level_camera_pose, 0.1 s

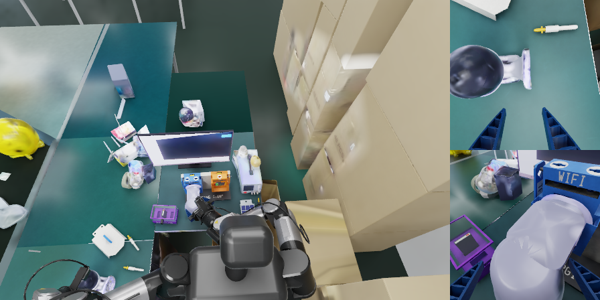R -175 1292 489, -61 48 63, 73 5 68, 100. L -608 1239 60, 5 97 25, 98 0 -18, 41. Camera 1450, 0 83 55, 100 0 0
R456823372439548563573505568100 L348810265505597525598500482041

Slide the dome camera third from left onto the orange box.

R463818366439548562573505568101 L349817267506597525598499481042
